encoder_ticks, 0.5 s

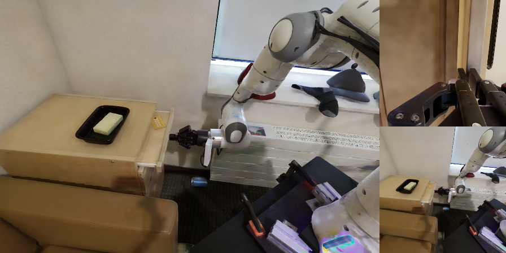R joints -22 77 10 -96 104 104 -86, 611 121 -59, 57 82 -5, 5 3 100, 12. Camera 76 408 525, 62 -44 -65, -54 -84 6
1797,2926,2166,960,3230,3235,1069,12

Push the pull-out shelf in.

1829,2962,2210,1022,3279,3257,1060,12
